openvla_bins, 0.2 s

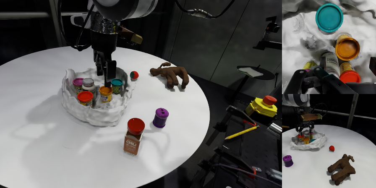R -136 -50 497, -17 80 57, 52 56 -64, 74. Camera 366, 14 -80 -58

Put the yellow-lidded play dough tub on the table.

130 132 129 129 128 128 226
